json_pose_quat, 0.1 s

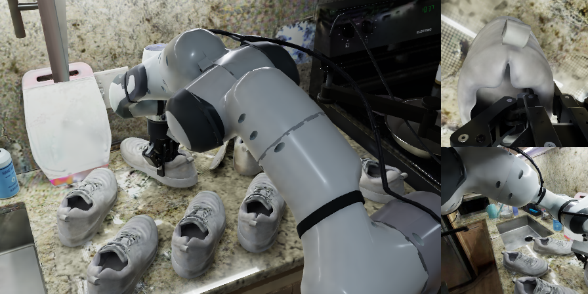R 691 -266 52, -1 6 -100, -10 99 7, 19. Camera -130 476 883, 53 -63 -57, -77 -64 0
{"arm": {"position": [0.691, -0.266, 0.052], "rotation": [0.004, 0.050, -0.998, -0.033], "gripper": 0.019}}

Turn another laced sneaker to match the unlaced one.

{"arm": {"position": [0.683, -0.266, 0.089], "rotation": [0.009, 0.055, -0.998, -0.032], "gripper": 0.000}}
